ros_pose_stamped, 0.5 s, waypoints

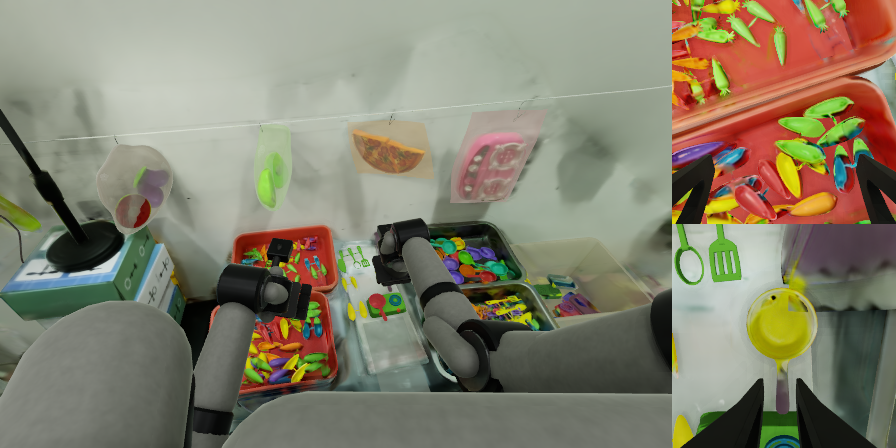R 553 -66 42, 27 7 -96, 19 -98 -2, 21. L 440 179 128, 47 -7 -88, -17 -99 -1, 89. Base. Camera 65 59 739, 70 1 -71, 1 -100 -1
right_pose: {position: {x: 0.5529, y: -0.0659, z: 0.0419}, orientation: {x: -0.985, y: -0.092, z: -0.141, w: 0.024}}
right_gripper: {position: 0.0207}
left_pose: {position: {x: 0.4403, y: 0.1792, z: 0.1284}, orientation: {x: 0.966, y: -0.084, z: 0.243, w: 0.016}}
left_gripper: {position: 0.0889}
base: {forward: 0.0000, left: 0.0000, turn_left: 0.000}

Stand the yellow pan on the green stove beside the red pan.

right_pose: {position: {x: 0.5557, y: -0.0662, z: 0.0305}, orientation: {x: -0.985, y: -0.093, z: -0.146, w: 0.019}}
right_gripper: {position: 0.0215}
left_pose: {position: {x: 0.4404, y: 0.1793, z: 0.1284}, orientation: {x: 0.966, y: -0.084, z: 0.243, w: 0.016}}
base: {forward: -0.0001, left: 0.0000, turn_left: 0.000}
